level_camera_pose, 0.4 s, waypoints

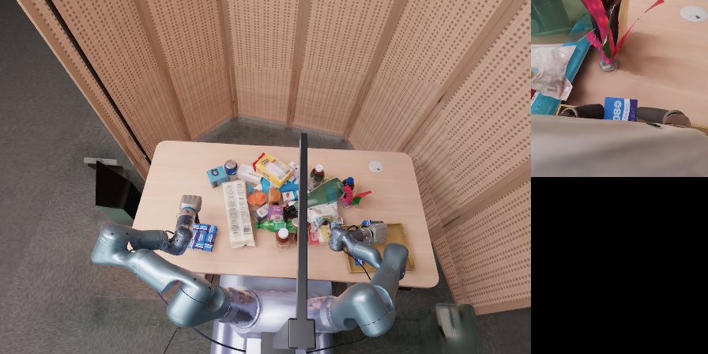R 462 1215 476, -17 62 77, 98 1 21, 32, tips -26 95 111, -45 125 133, -46 75 91, -54 66 72, -70 68 55. L -277 1138 480, 15 98 -16, -8 17 98, 51, tips -3 88 124, 12 133 140, 18 75 88, 38 80 89, 57 85 83. Camera 1308, 0 86 51, 100 -1 0
R615804369483562577598501521032t500500500i500500500m500500500r500500500l500500500 L431784370515598484492517598051t500500500i500500500m500500500r500500500l500500500

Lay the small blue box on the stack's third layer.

R605780368457524587589494545011 L451762371541589478474534590058i500499500
